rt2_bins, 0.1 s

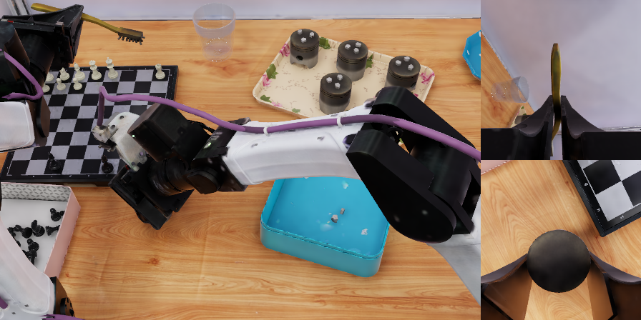R 250 213 36, 32 63 -70, 90 -44 1, 56. L 464 339 234, 100 2 1, -1 -16 99, 7. Camera -245 9 765, 62 8 -78, 6 -100 -5

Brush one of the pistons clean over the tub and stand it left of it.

0 128 128 128 128 128 128 136 128 128 128 128 128 128 255
